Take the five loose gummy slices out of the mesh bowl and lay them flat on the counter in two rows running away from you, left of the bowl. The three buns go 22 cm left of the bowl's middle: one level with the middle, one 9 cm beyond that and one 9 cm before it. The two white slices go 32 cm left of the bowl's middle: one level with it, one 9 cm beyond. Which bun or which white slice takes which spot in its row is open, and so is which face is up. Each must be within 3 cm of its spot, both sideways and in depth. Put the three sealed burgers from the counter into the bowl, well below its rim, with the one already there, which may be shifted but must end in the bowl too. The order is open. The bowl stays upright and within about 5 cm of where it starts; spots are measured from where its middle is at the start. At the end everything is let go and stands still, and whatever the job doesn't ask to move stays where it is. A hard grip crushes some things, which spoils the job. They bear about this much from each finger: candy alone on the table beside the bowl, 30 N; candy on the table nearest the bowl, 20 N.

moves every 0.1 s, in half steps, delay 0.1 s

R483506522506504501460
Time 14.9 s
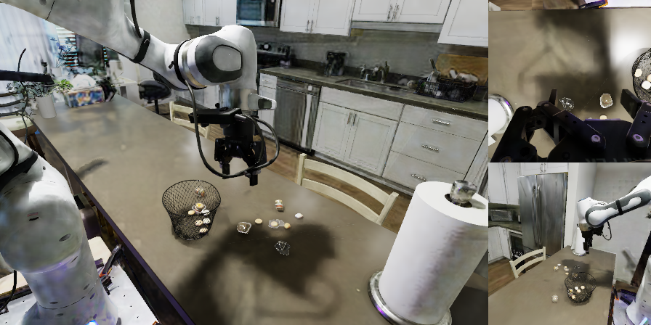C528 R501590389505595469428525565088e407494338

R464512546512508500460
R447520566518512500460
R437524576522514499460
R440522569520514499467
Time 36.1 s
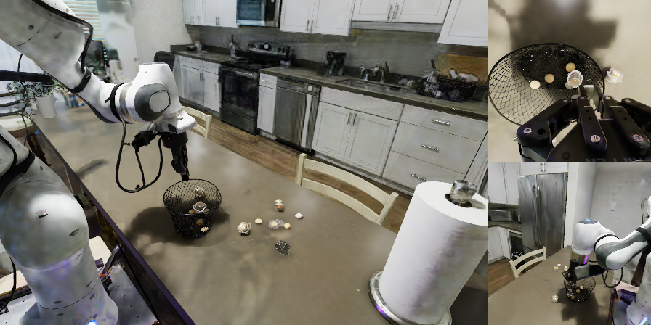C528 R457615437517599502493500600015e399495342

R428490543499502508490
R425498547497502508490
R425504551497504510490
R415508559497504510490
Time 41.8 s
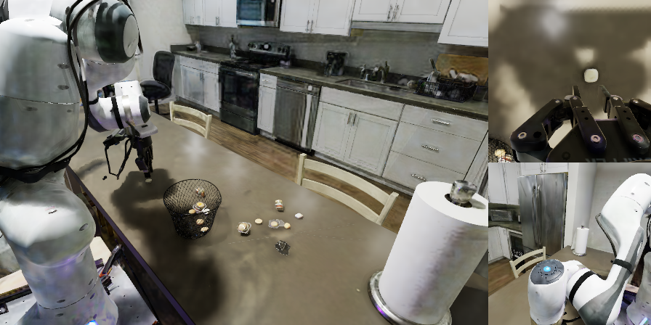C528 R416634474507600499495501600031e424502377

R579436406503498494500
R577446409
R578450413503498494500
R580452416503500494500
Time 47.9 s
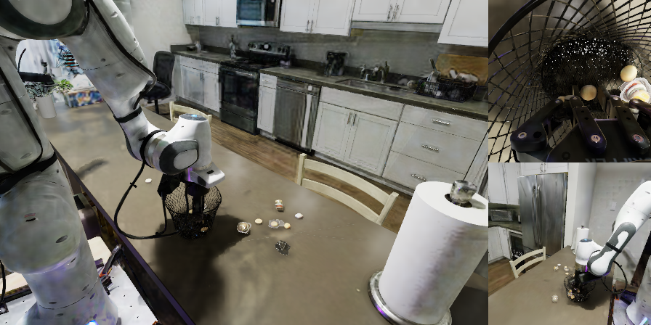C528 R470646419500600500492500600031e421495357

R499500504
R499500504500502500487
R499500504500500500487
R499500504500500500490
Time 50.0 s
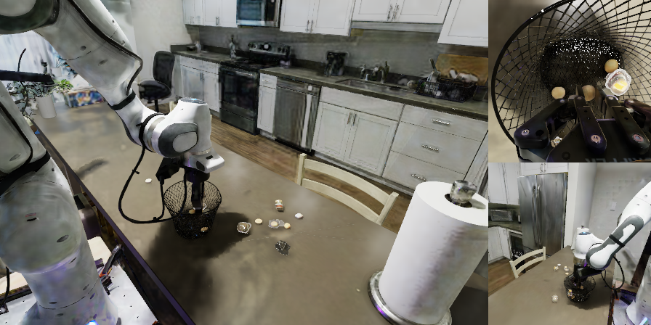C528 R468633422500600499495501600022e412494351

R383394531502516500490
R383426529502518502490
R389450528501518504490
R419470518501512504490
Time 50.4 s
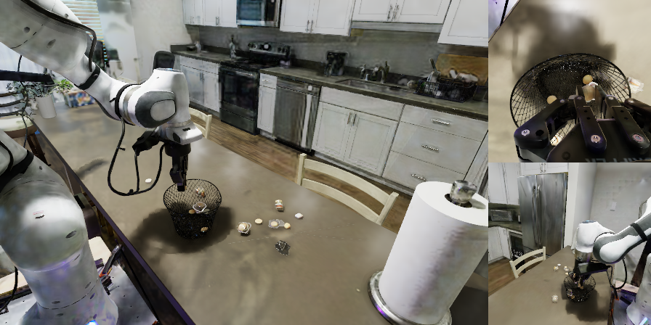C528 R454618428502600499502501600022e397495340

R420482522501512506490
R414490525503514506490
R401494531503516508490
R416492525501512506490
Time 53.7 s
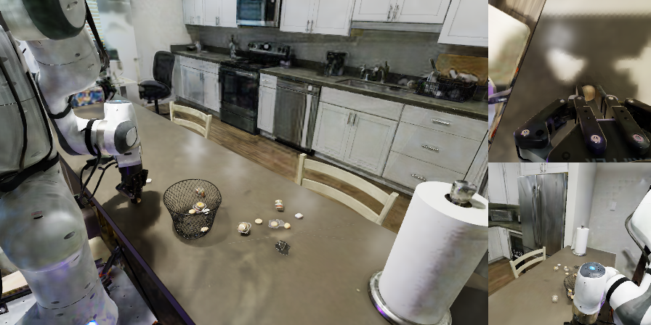C528 R410645445500600500533500594022e412496364

R500502498500500500510
hold
hold
hold
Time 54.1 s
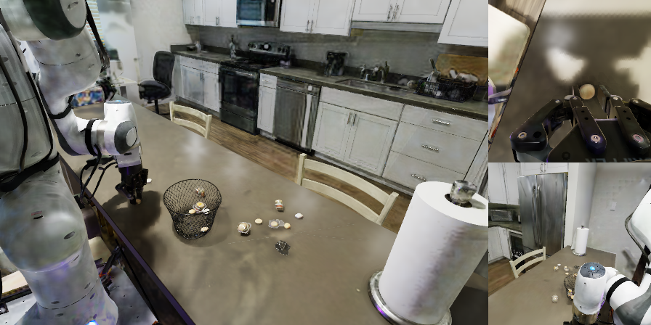C528 R410645445500600500533500594031e412496364

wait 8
R509466495498502498500
R519432490
R543400477497508494500
R565374468496510487500
R584368457496514483500
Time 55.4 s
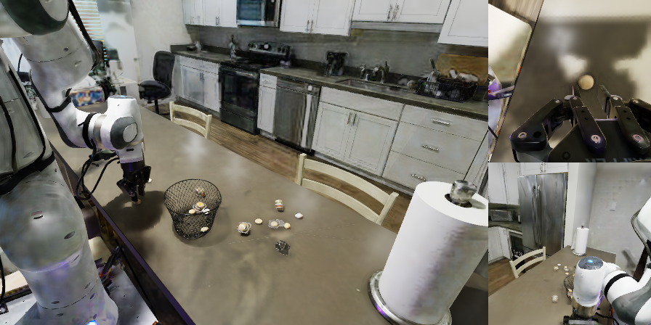C528 R414640444499600499538502593031e406495358

R593372450496514483500
R588394447498514488500
R578418446497512492500
R570436447497510496500
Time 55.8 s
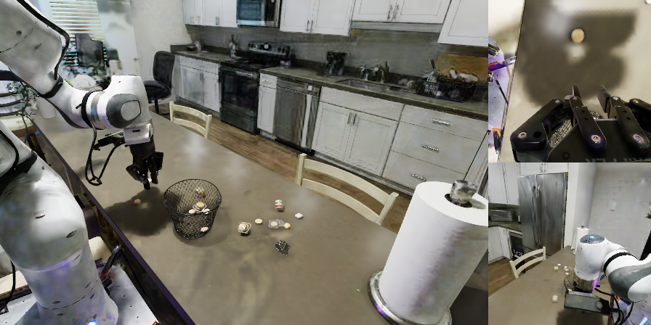C528 R429624438508600496546500589031e393496344

R572452445495510495500
R576458445495510495500
R580464446493510495500
R582474444493508495500
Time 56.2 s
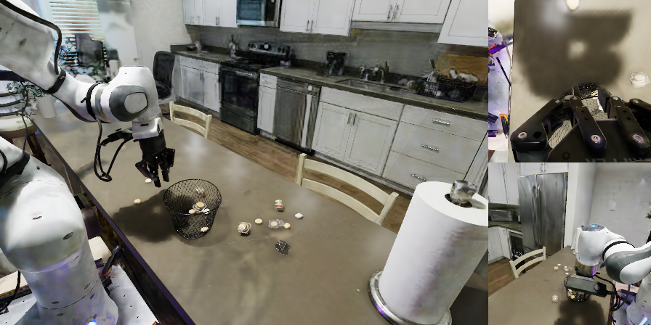C528 R441618432511599494554499584031e388498339

R582482444493508495500
R582488444493508495500
R578504446493508495500
R575516449493510495500
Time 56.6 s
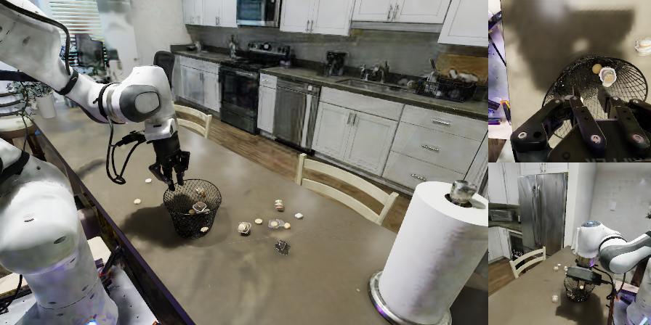C528 R454617424515598490560499580031e387498340

R573528453493508495500
R566546462495508495500
R554558471496508497500
R541562477496508499500
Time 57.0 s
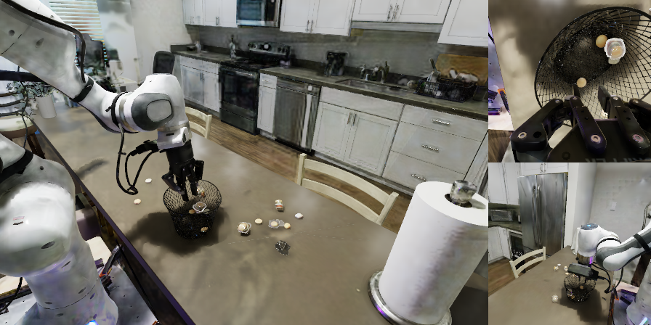C528 R465621416518597486564499577031e389497345

R530554486498506500500
R519548494
R512540500
R508534501
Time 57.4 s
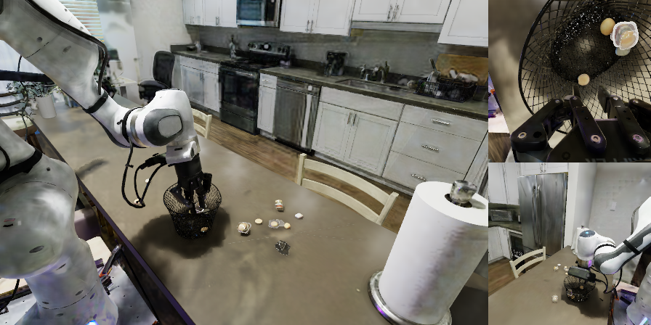C528 R470630413518597484566500575031e396496351

R506528501
R506524501
R506520501
R506520501
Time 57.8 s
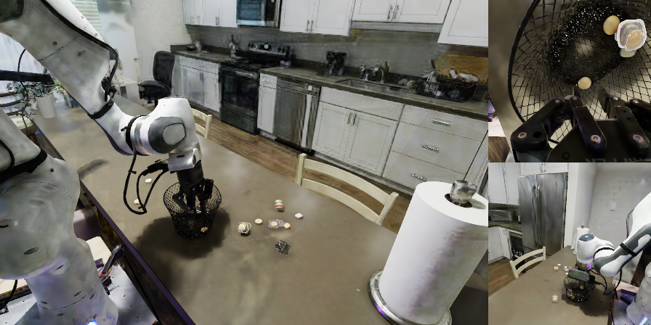C528 R471634412518597484566500575031e401495354

R506518501
R506516501
R504512503
R502506502
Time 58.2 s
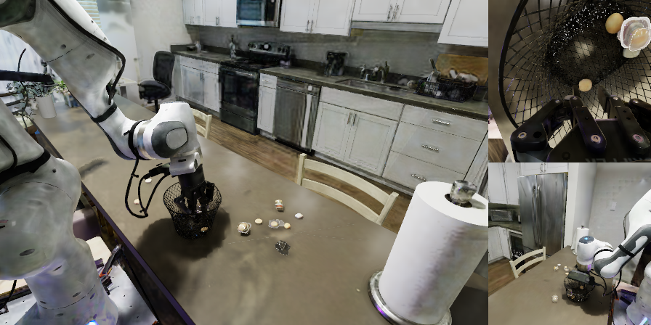C528 R472637412518597484566500575031e404495355

R501502504
hold
R501498504
R502498502
hold
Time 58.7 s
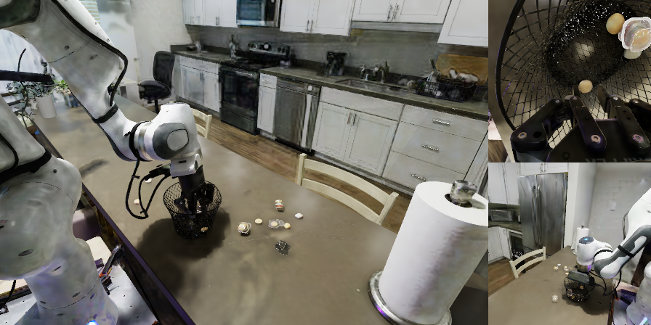C528 R472637412518597484566500575031e405495355

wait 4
R504504501
R504510499
R504514499
R502520498
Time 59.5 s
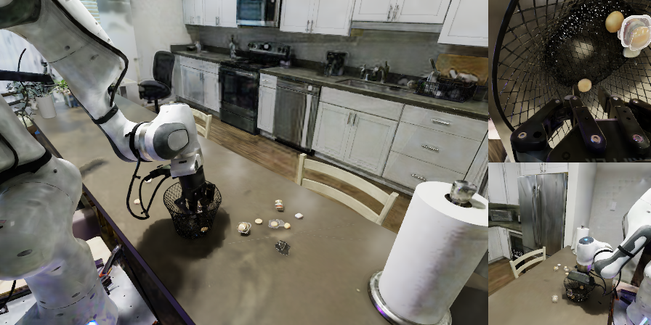C528 R473638412519597484566500575031e405495356

R503522496
R503522496
R501522496
R501524496
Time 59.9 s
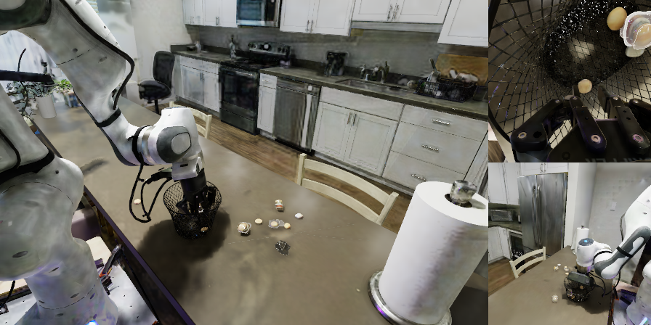C528 R474640411519597484566499575031e408495357

R501522496
R498522498
R498524498
R496520499
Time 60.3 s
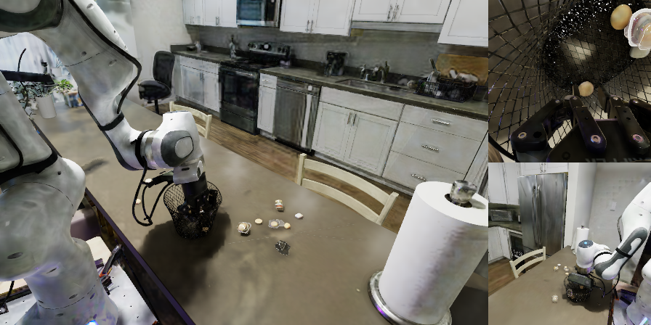C528 R475643411519597484566499575031e412495358

R496518499
R496514501
R498512502
R498508502
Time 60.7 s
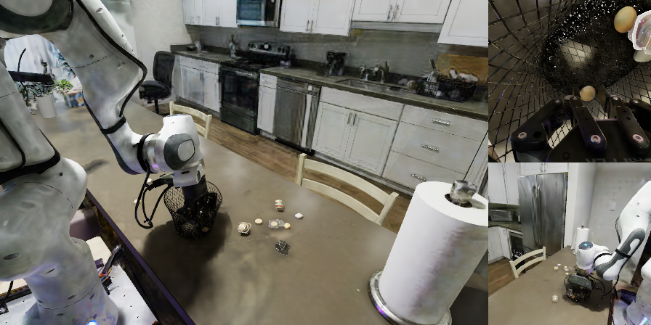C528 R474645410519597484566500575031e415495359

R498506502
R500504502
hold
hold
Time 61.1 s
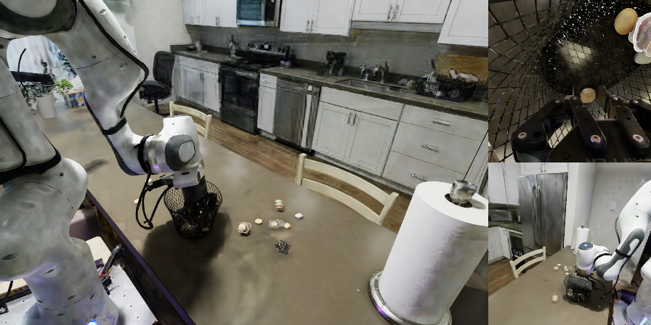C528 R474645411518597484566500575031e416495359

hold
R500502500500502502480
R500502500498502500480
R500500500498500500483
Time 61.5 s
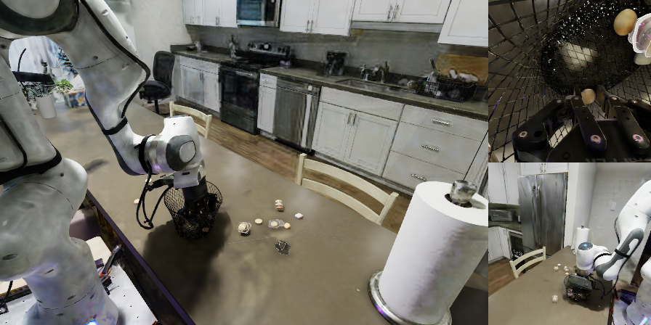C528 R474646411518597484567500575023e416495359

R498500500498500500494
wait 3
R499500496
R499500496
hold
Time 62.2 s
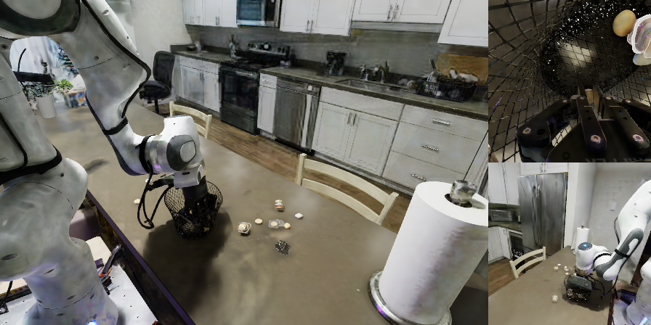C528 R474646411518597484567500575016e417495359

hold
hold
hold
hold
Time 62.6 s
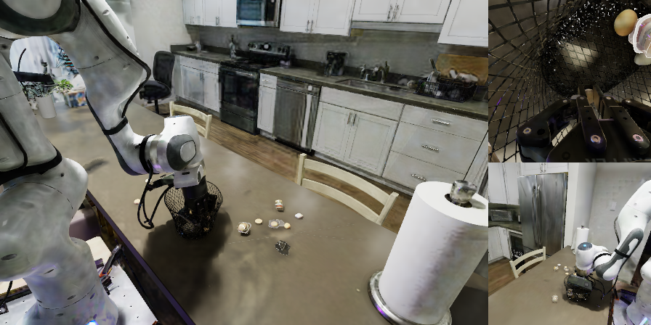C528 R474646411518597483567500575016e416495359

hold
R491464509
R482428518
R465390536
R457360549503494494490
R445360561503478492490
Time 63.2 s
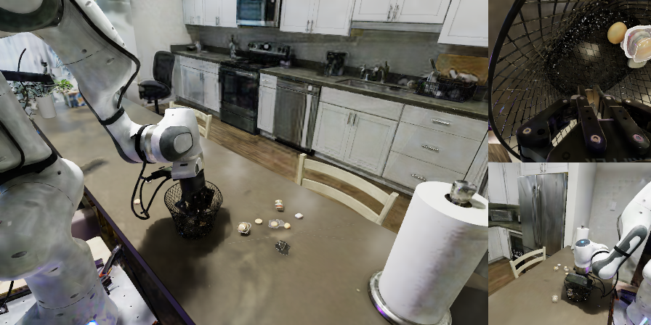C528 R470639414514597481569504572016e409495357

R439370567505464495490
R437398564504458497490
R437422562504456501490
R447444553504460503490
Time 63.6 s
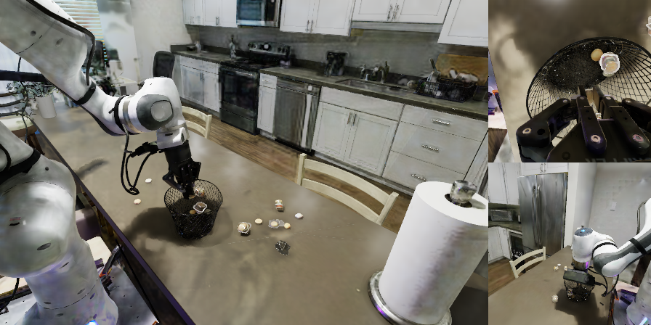C528 R461622424521596484558501582016e393496349

R444460557503460504490
R441470563503460504490
R441476563503462504490
R435486568503460506490
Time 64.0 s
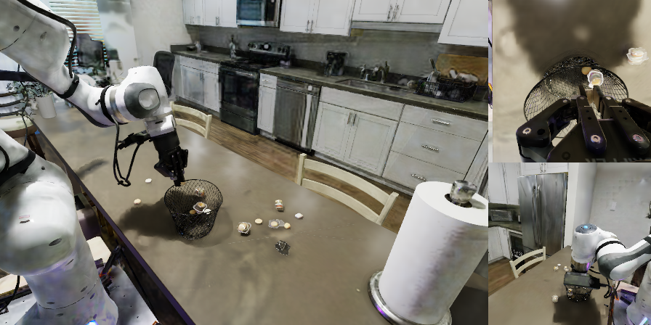C528 R453617432524596488542500591016e390497345

R432498572501458506490
R434504570501460506490
R438518574503458506490
R441528577503456504490
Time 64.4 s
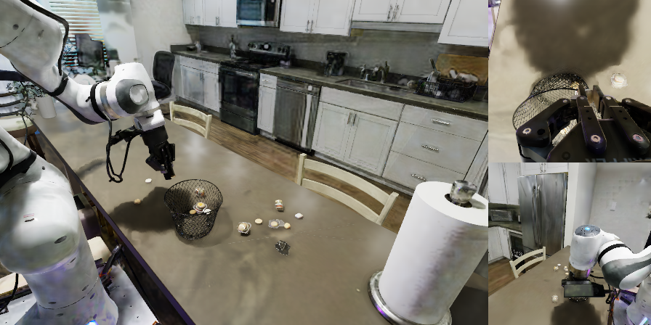C528 R443617440525596492525502597016e392497346

R448532574503458504490
R450544572503458504490
R452554570503456504490
R459556565503460506490
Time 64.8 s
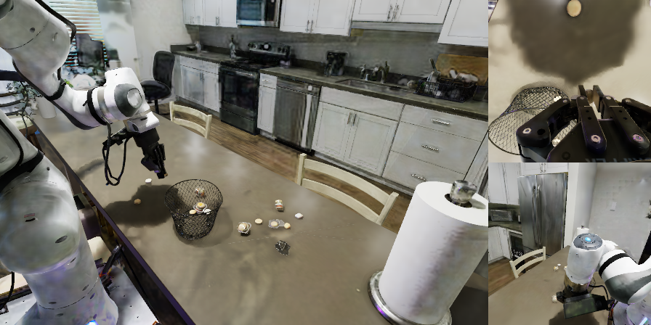C528 R434622449527596497506502600016e397496352

R462568560503462506490
R469572554505464507490
R469574550505468509490
R472560541505476511490
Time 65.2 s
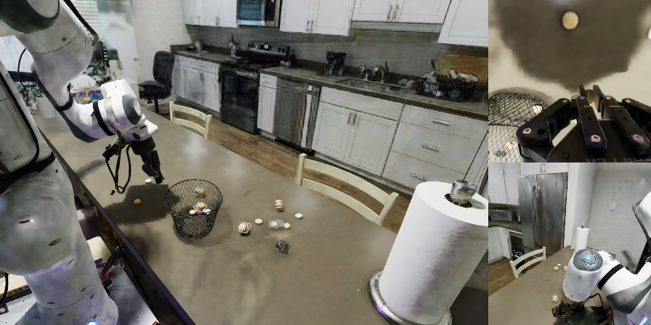C528 R430631455528596501486503599016e408495360

R477552533505482511490
R482542528505486509490
R485538524505488507490
R487532521505488507490
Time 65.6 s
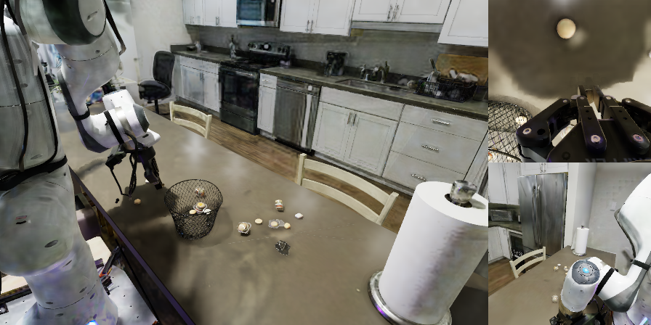C528 R428639457526596504477503597016e420497368

R488528517503490506490
R488526515503492506490
R488522515503492504490
R486522514505492505490
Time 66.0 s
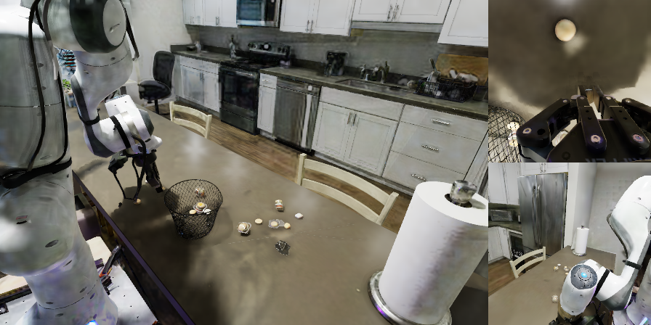C528 R428643458525597504473503596016e426499371

R486522514505492505490
R486516512505494505490
R489510511503496504490
R489504511504496503490
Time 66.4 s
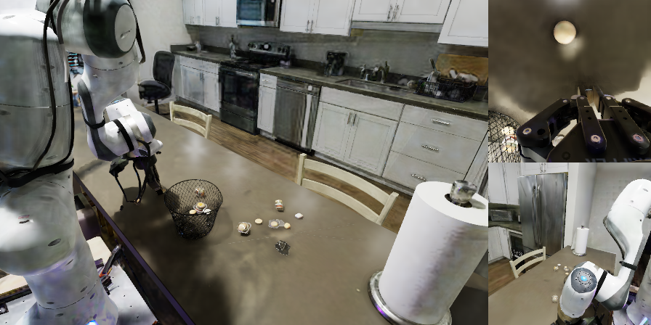C528 R427645459524597505471502596016e429500373

R490502511504496503490
R491500509504496503490
R493502509
R493502507504498503516
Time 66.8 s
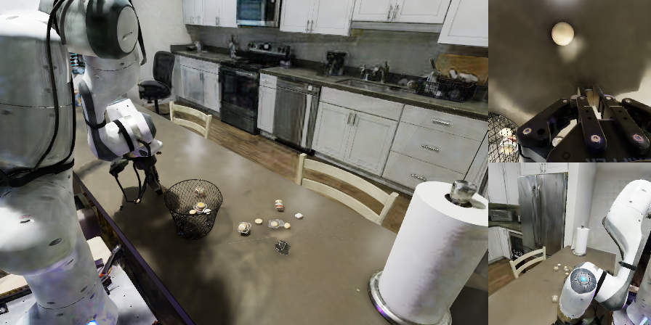C528 R427646459524597506470502595016e429501374

R495500505504498503516
R498500502502498500515
R500500500500500500506
R501500496
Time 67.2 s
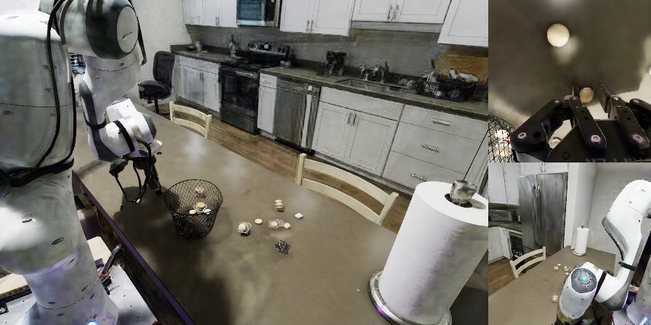C528 R426646460523597507469500595031e429501374

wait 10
R499464494500496500500
R496430487500492500500
R505408478500478498512
R522412475503474492512
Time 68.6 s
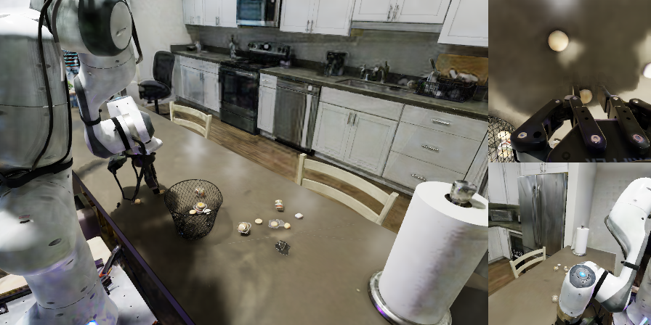C528 R423642460518598506469500595032e425499371

R539406461504462486509
R557404449504452486500
R566398442504444488500
R579398436503442490500
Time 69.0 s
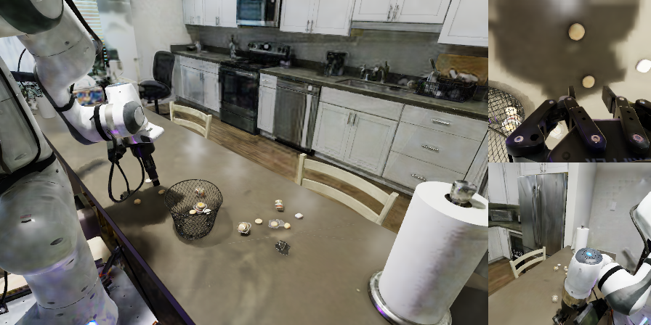C528 R427631455517598508454500589043e406495358

R584404430501440492500
R580426426499444494500
R574444427497446496500
R556464439496456497500
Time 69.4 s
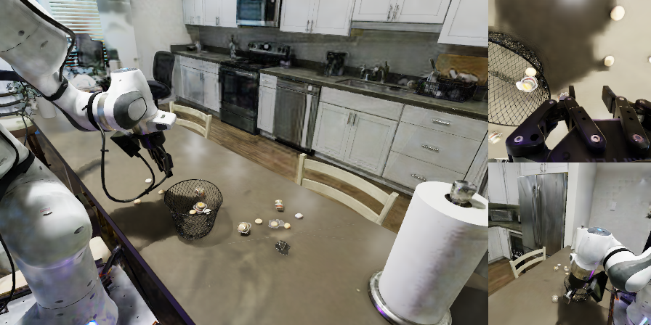C528 R440617447517597515432501573043e396495341

R556478441496456499500
R560488443494456499500
R555492449494460501500
R559508451494458501500
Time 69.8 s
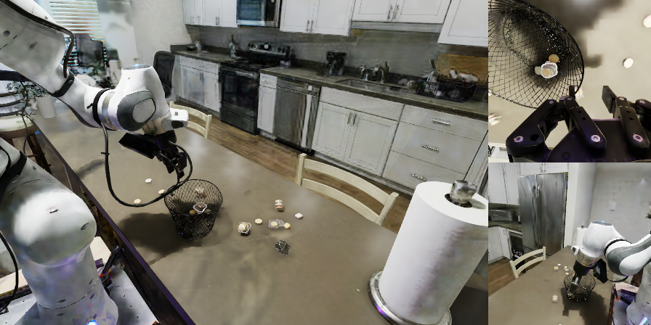C528 R451614439515597518419502559043e396496333

R560520456494456501500
R553524463496460499500
R552544475496458499500
R546558486498458498500
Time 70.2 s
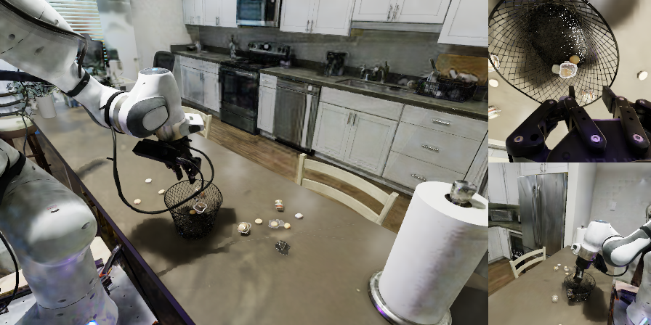C528 R460616432512598519410502543043e400496332

R541566493496460499500
R531554498496470499500
R522550505496478499500
R517544510498484500500
